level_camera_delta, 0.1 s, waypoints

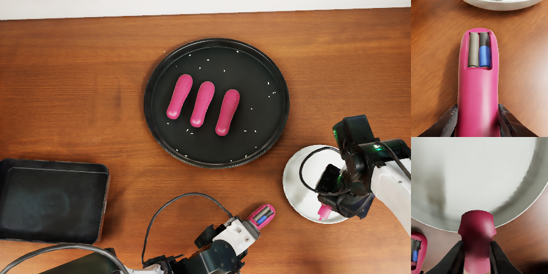R 232 839 185, -11 99 -6, 85 6 -53, 21. L 47 896 128, 57 64 51, 65 4 -76, 31. Camera 925, -3 93 37, 100 3 0

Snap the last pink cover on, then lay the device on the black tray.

R405503490498530502487 L504500497498502498487
